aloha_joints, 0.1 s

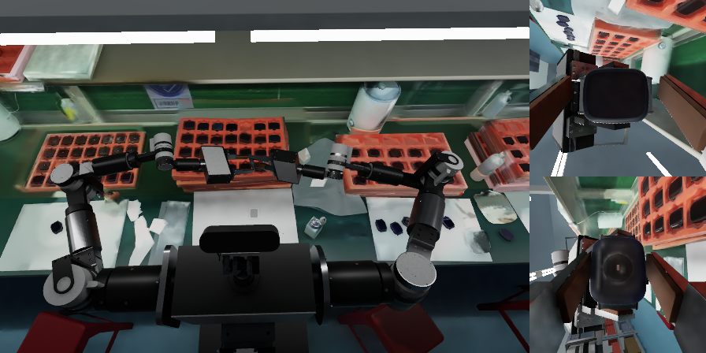R joints -15 60 14 -114 54 26 117, 454 -29 306, 34 92 -20, -7 -19 -98, 40. L joints 0 67 -5 -103 96 -27 -15, 447 2 301, 22 -90 -38, 95 28 -12, 61. Camera -146 -42 1271, 49 -2 -87, -3 -100 1
[0.002, 1.170, -0.081, -1.793, 1.680, -0.464, -0.264, 0.83, -0.264, 1.039, 0.250, -1.992, 0.944, 0.445, 2.040, 0.54]

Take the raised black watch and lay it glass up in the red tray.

[0.000, 1.181, -0.079, -1.785, 1.683, -0.463, -0.268, 0.78, -0.264, 1.039, 0.250, -1.992, 0.944, 0.445, 2.040, 0.39]
